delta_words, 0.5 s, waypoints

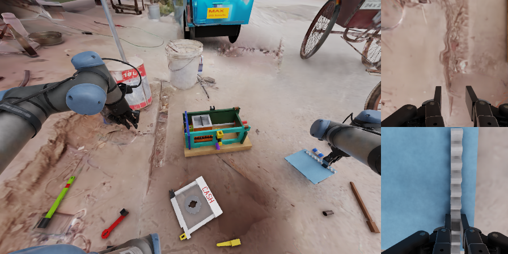R 688 665 310, 6 99 -14, 93 -1 36, 13. L -287 459 418, 5 100 7, 100 -6 3, 31. Camera 750, -2 75 66, 100 3 0

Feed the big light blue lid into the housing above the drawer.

R left 110 up 45 away 48 tipaway 20 ccw 3 tipleft 5 close 12 L right 150 down 19 away 13 tipaway 7 cw 12 tipright 12 close 5
